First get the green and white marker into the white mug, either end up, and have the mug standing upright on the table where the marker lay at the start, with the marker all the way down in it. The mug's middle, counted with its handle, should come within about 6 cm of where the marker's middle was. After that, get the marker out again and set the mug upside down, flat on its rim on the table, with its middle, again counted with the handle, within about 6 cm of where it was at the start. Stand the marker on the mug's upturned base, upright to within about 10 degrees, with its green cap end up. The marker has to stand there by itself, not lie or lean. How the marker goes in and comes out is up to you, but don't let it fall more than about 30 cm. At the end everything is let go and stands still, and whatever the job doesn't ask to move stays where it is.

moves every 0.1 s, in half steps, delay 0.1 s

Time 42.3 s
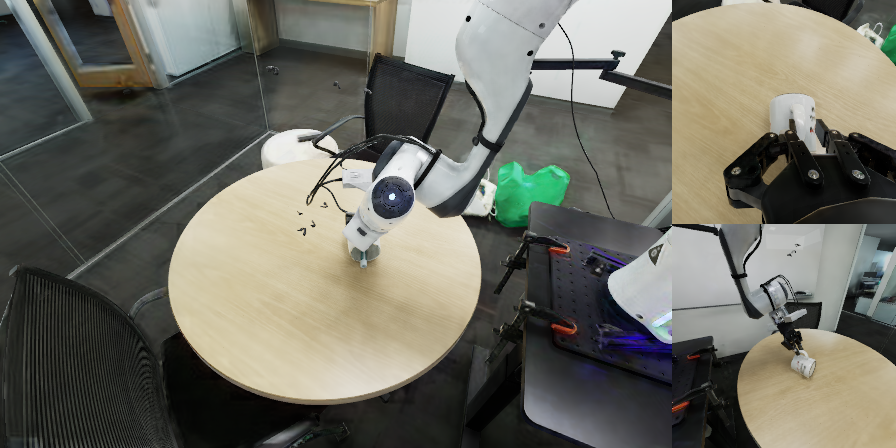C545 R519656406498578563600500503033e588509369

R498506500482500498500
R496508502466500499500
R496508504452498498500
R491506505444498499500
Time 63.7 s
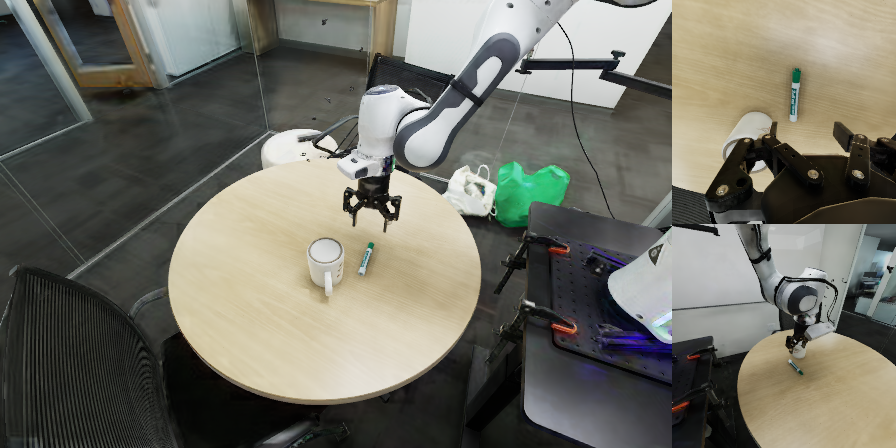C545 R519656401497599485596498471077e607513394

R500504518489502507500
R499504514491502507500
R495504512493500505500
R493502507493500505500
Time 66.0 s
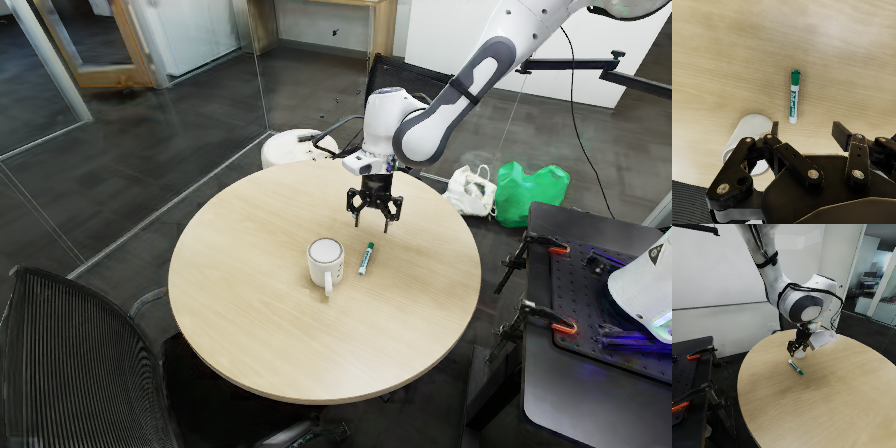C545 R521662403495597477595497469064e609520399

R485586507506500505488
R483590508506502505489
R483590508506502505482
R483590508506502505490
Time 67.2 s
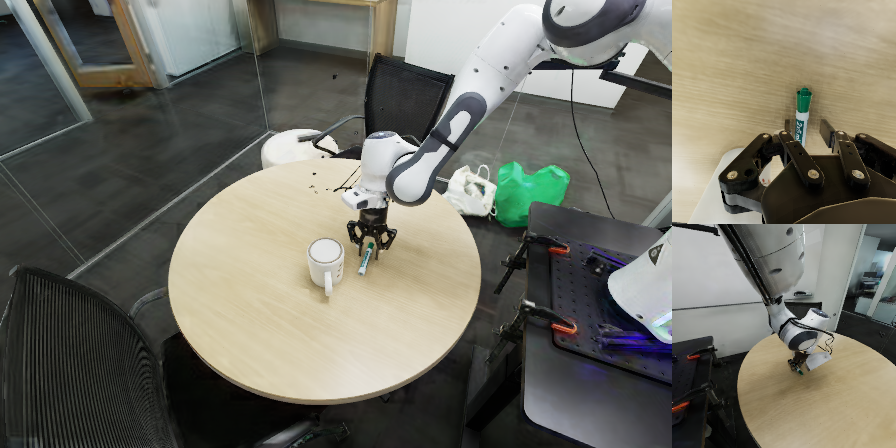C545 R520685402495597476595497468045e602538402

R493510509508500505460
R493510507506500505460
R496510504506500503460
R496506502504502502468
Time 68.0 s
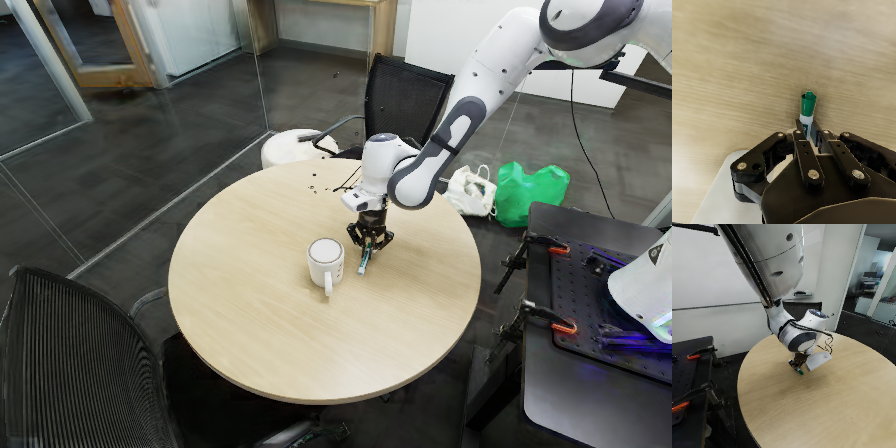C545 R519686403493598479595500468016e601538401

hold
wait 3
R502476498
R502450498
R500408498502498498490
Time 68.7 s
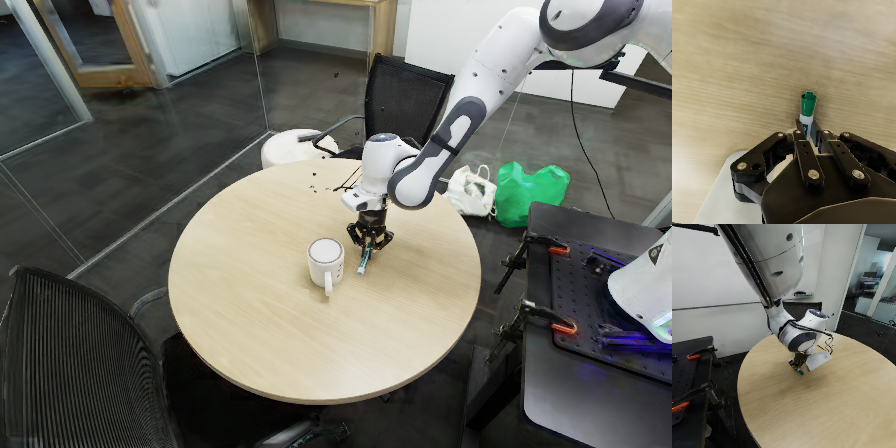C545 R519686403493598480595500468016e602537401

R502368496
R505346490508496497490
R513340487513496493490
R516350479521494490490
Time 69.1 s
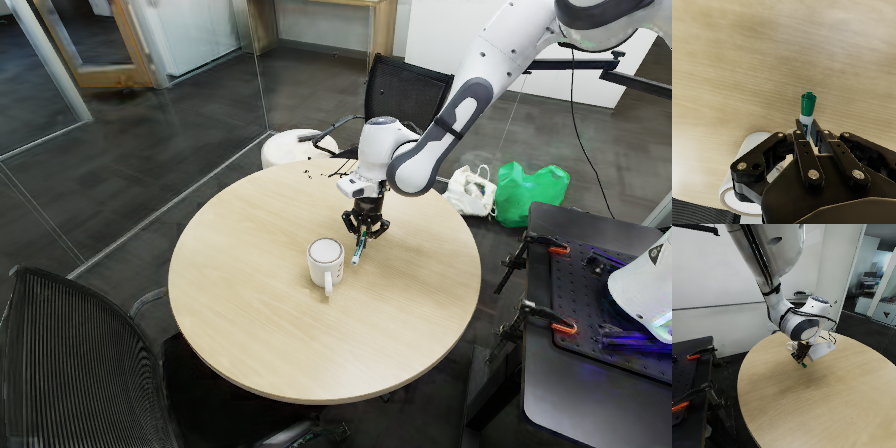C545 R514670404490598484595505468016e603527398

R514362475527492488490
R507380472538490485490
R503392472543490486490
R498406478550490485490
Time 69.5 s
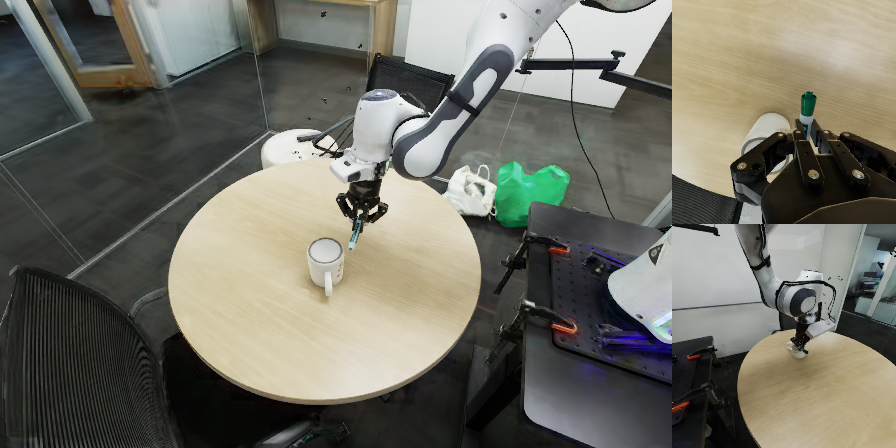C545 R510654401492600498596508473016e601513388

R496414482551490487490
R495426487553490487490
R495436489553490487490
R495448493553492489490
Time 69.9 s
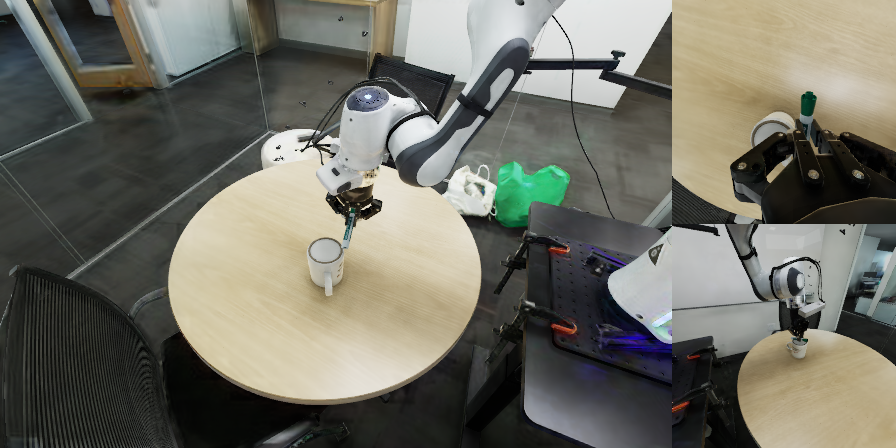C545 R505645397495597523598510482016e595504374

R493456493553492489490
R486462497555492491490
R480464498555492491490
R474464500555494493490
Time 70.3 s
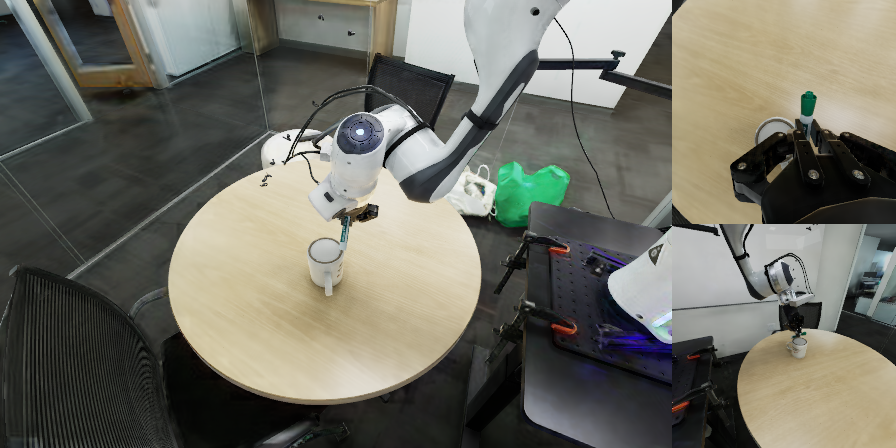C545 R503642394496588547599510491016e590503362

R470466499555494493490
R466470499555492493490
R464476499555492493490
R464482497553492495490
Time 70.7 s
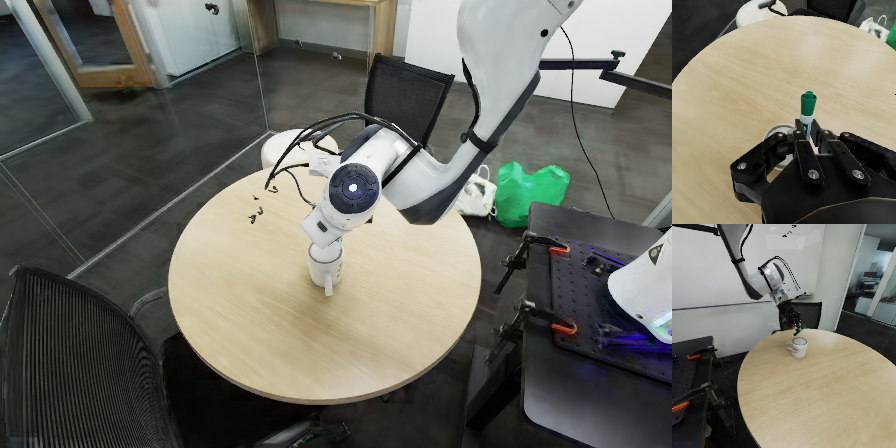C545 R498637391494572569600509499016e584505352

R464484497553494495490
R464486497553494495490e452558433
R464486497553494495490e452564433
R466494497553494495490
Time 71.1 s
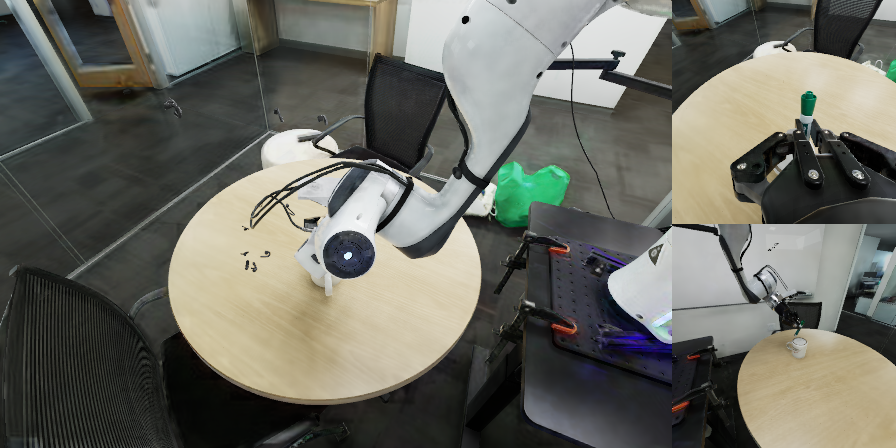C545 R494635389490553584600506507016e578511343

R470500497551494495490
R478510502543496496490
R485514507534500497490
R491512511526502498490
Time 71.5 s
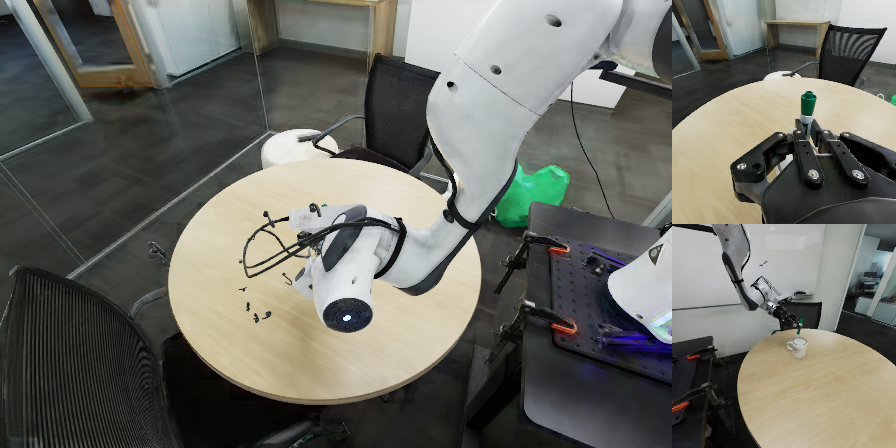C545 R490636387486536592599503513016e574518335

R493508511522502498490
R495506510518502498490
R499502508514504497490
R501502506512504499490
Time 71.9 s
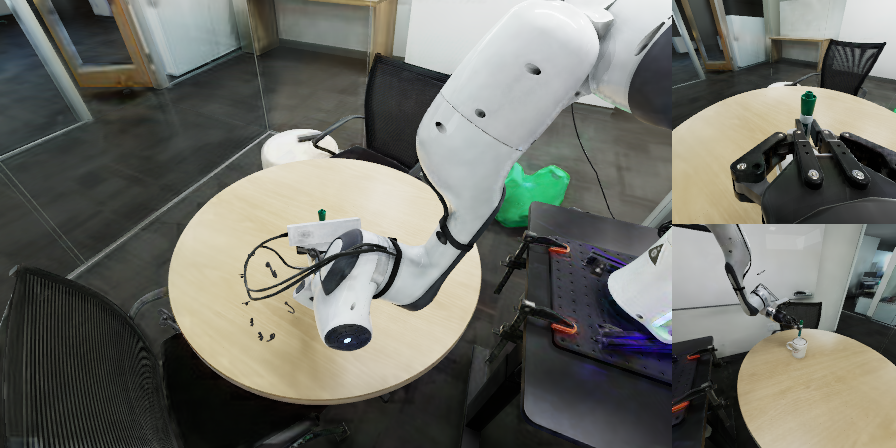C545 R489640388485527595599501516016e571525332

R503500506512504499490
R503498506512504499490
R505496507510506499490
R505494507508506499490
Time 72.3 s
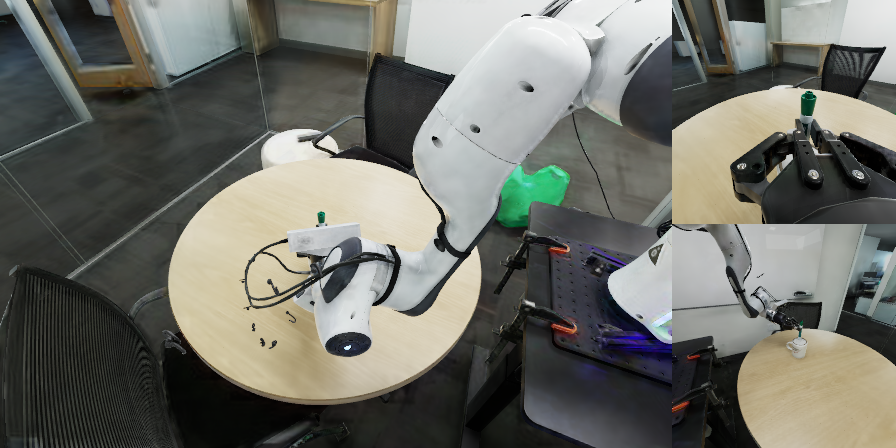C545 R488641388484524596599500516016e570528331

R505494507506506499490
R505492507506506499490
R507492507506506499490
R506494505504506498490
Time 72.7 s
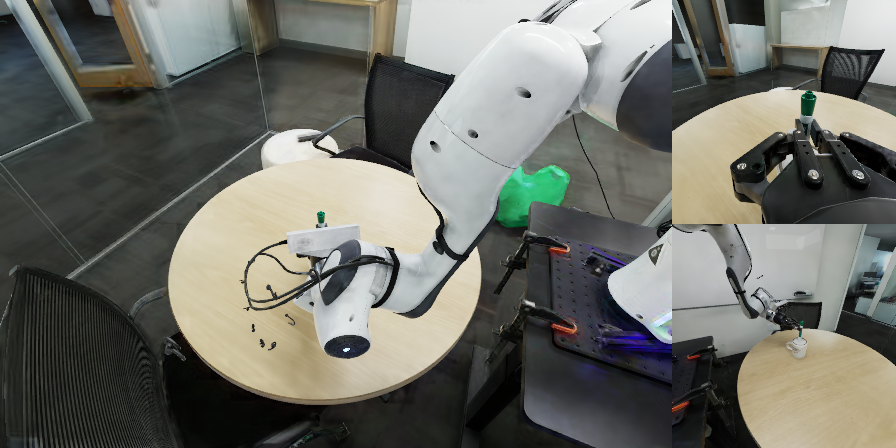C545 R488640388485522596599500515016e570529331

R506498501
R504500498
R504502496
R504502498
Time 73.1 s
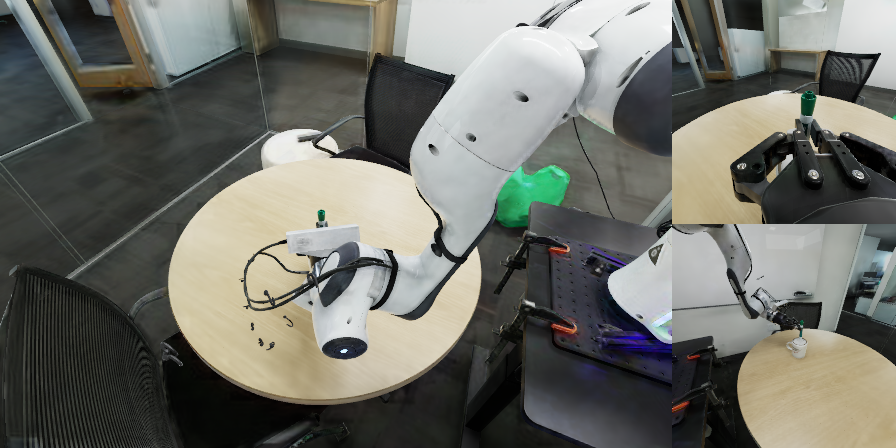C545 R489640388486521597599501514016e569529331

R504502500
hold
hold
hold
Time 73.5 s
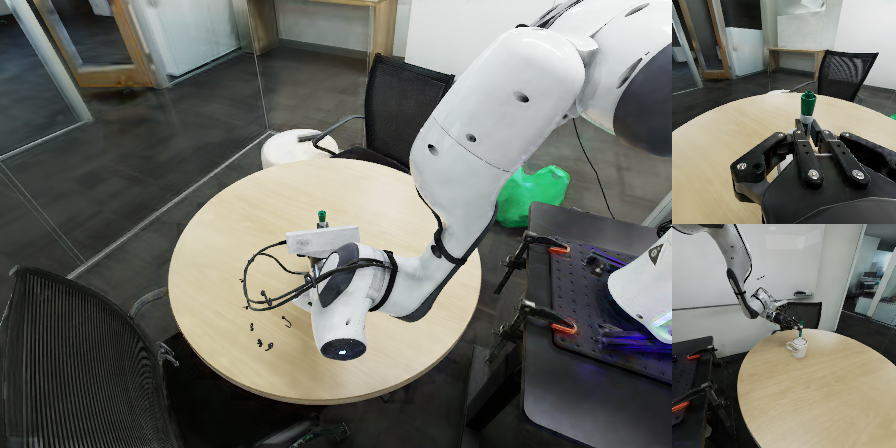C545 R489640388487521597599500513016e569529331

hold
R500502502
R500504500
R500508500
R500510500
R500512500
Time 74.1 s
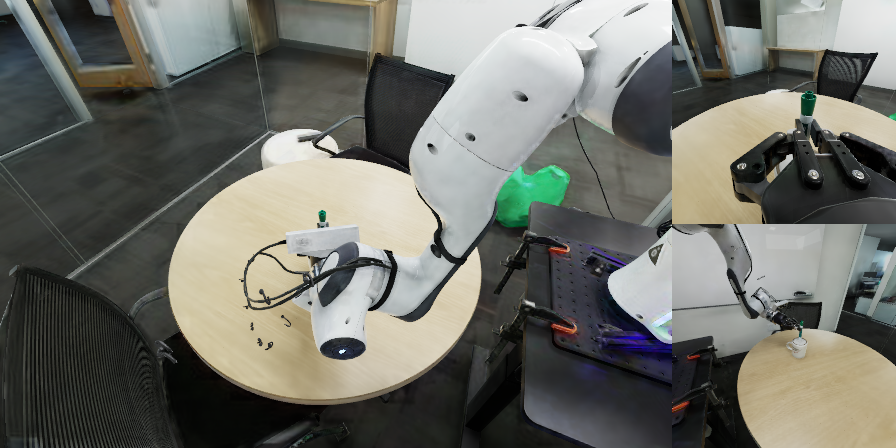C545 R489640388487522597599499513016e569530331

R498514500
R498516500
R498516500
R498516500
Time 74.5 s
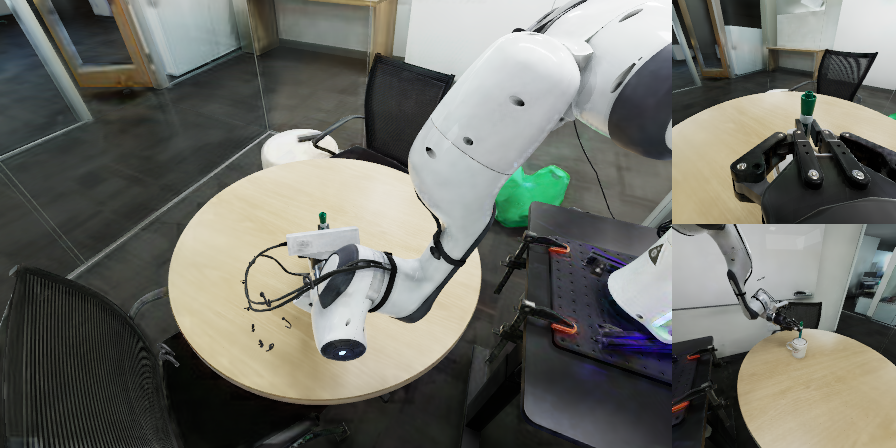C545 R489642388487522597599499513016e569531331

R498516500
R496516500
R496516500
R496516500
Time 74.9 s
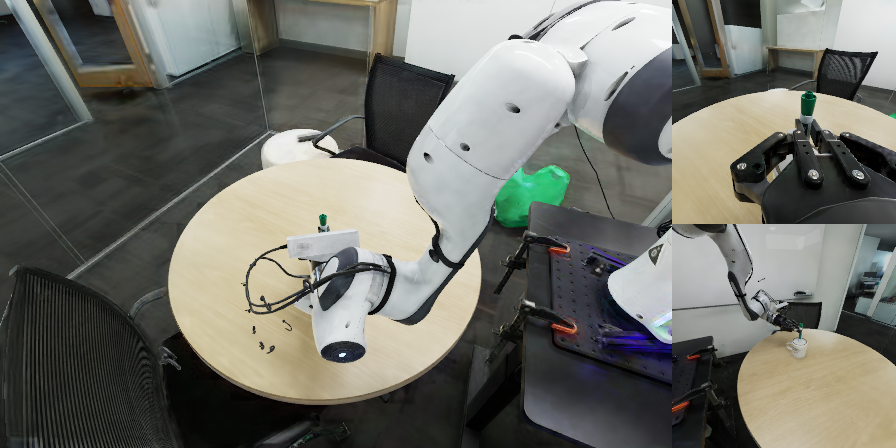C545 R489643389488522597599499513016e569532331

R498520500
R498522498
R500526498
R500526498
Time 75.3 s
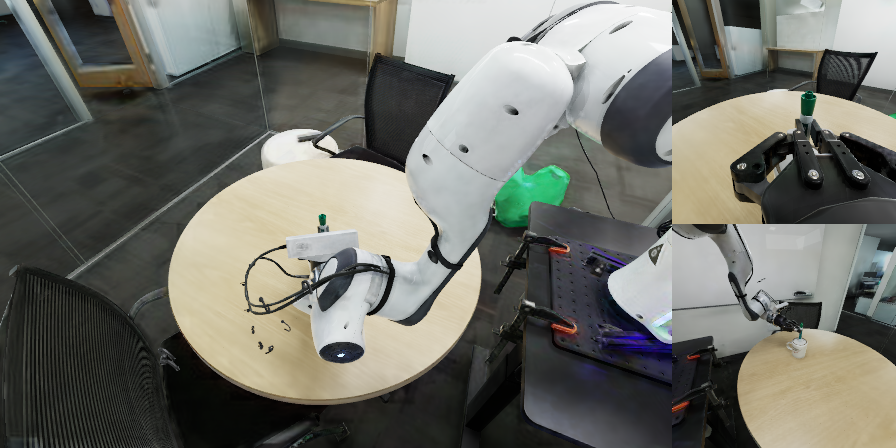C545 R489643389488521597599499513016e568532331

R500526498
R500526498
R500526498
R500500500500500500490
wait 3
R500500500500500500540
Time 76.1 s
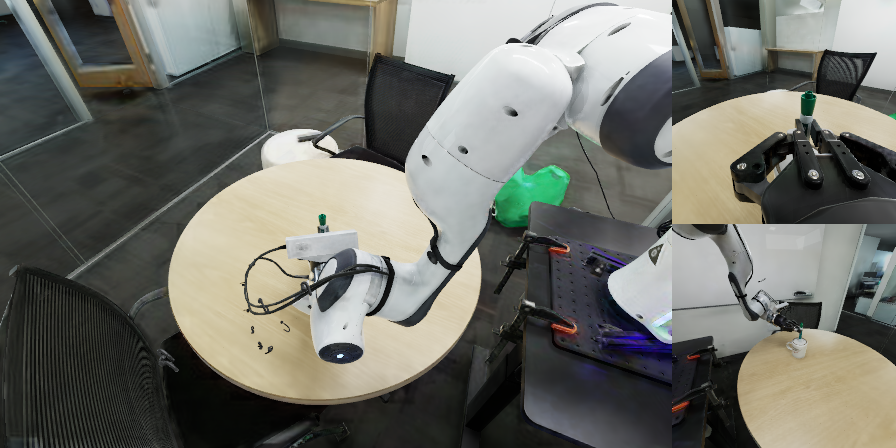C545 R489643389488521597599499512016e568533331

R500500500500500500540
R500500500500500500540
R500500500500500500538
R500500500500500500529
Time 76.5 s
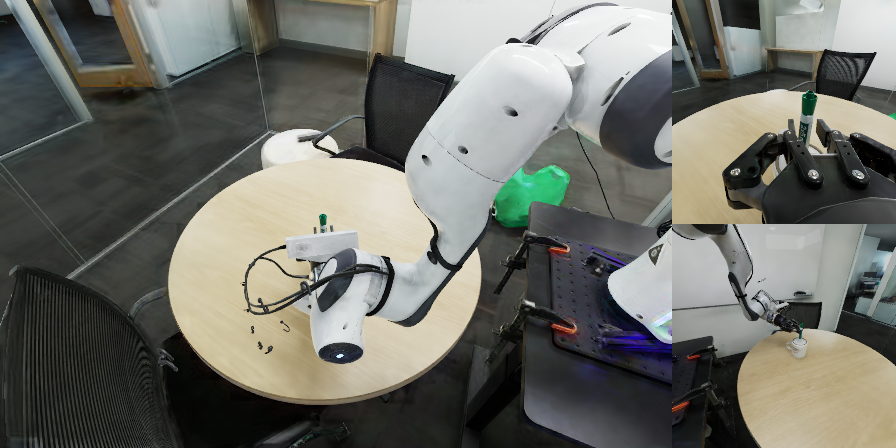C545 R489643389488521597599499512045e568533331

R498500500500500500519
R498500500500500500510
hold
hold
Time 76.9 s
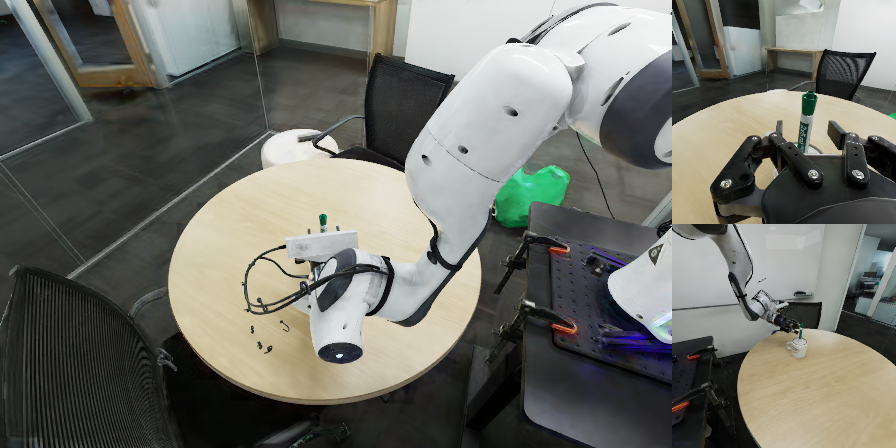C545 R489643389489521597599499512065e568533331

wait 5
R501496488
R504494476
R506484454500498502500
R508474436
R513454429
R515438425500498502500
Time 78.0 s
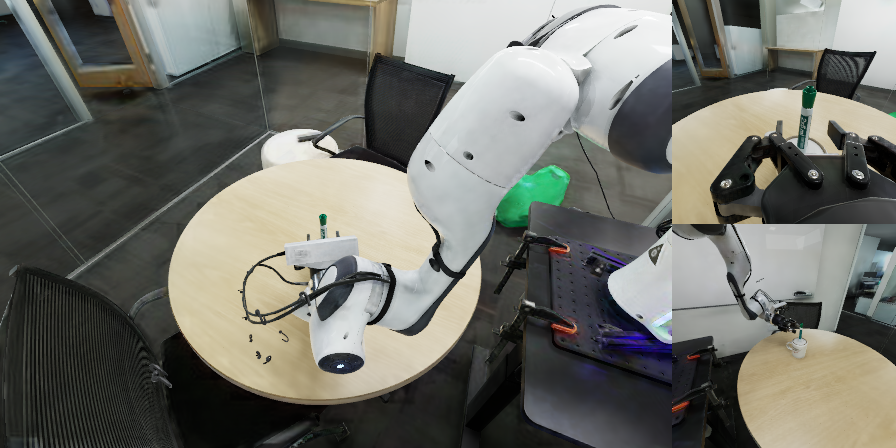C545 R489642382488521597599499513065e569532328

R518426435
R521420446
R524422460
R527428470
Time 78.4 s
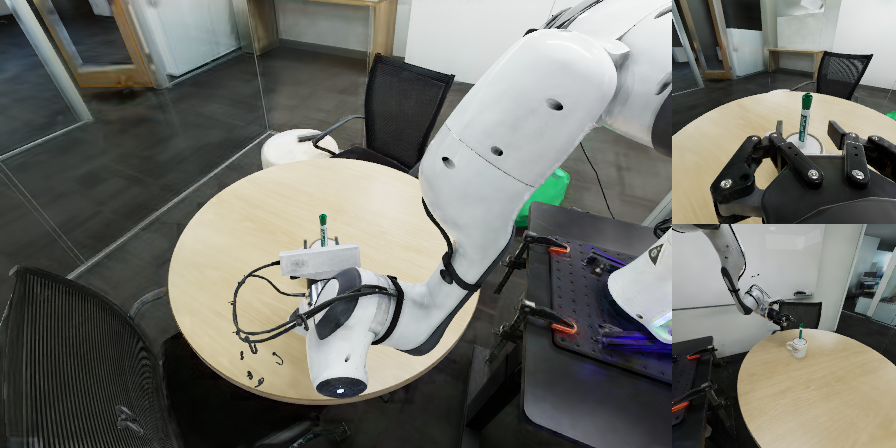C545 R488634372487521597599500513065e571527325

R526440480
R526452484
R523462490
R523470492
